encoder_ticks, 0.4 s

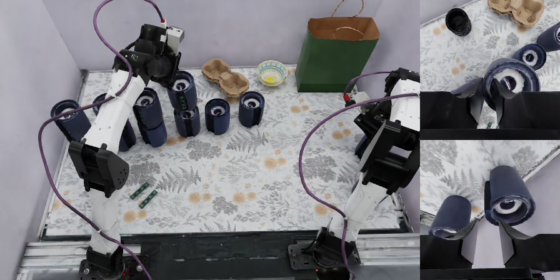R joints -31 113 102 -77 -3 -69, 303 -516 132, 5 2 -100, 62 -78 2, 35. L joints -22 122 136 -58 0 4, 497 110 263, 67 -26 -70, -41 -91 -5, 19. Camera -178 11 952, 54 -1 -84, -6 -100 -3
1698,3334,3208,1167,2017,1261,35,1798,3442,3595,1388,2046,2092,19

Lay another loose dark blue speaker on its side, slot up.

1698,3388,3214,1164,2019,1255,35,1799,3488,3600,1383,2052,2096,0
